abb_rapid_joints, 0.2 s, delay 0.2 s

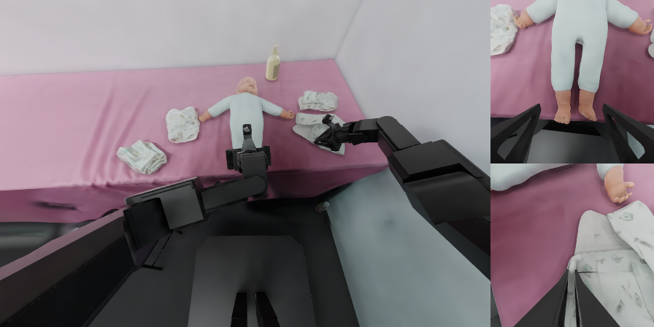R joints -39 31 25 -41 -9 64 16, 637 -292 31, 33 55 -77, 85 -52 0, 9. L joints 30 -8 -75 92 13 80 -67, 530 17 93, 65 7 -76, 10 -99 0, 99. Torso joints 80. Base. Camera 220 24 575, 49 0 -87, -1 -100 0
T_ROB_R: MoveAbsJ [-38.7,30.9,24.8,-40.8,-9.0,63.9,16.0], vmax, fine, tool0;
T_ROB_R: g_MoveTo 8.8;
T_ROB_L: MoveAbsJ [30.4,-7.8,-74.8,92.2,13.5,79.6,-67.3], vmax, fine, tool0;
T_ROB_L: g_MoveTo 98.7;
Set_torso [80.0];
Set_base [0.0,0.0,0.0];

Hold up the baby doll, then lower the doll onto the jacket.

T_ROB_R: MoveAbsJ [-38.5,31.1,24.4,-41.4,-9.5,64.0,16.0], vmax, fine, tool0;
T_ROB_R: g_MoveTo 0.3;
T_ROB_L: MoveAbsJ [30.4,-7.3,-74.8,91.9,13.9,79.6,-67.3], vmax, fine, tool0;
T_ROB_L: g_MoveTo 99.8;
Set_base [-0.2,0.0,0.0];
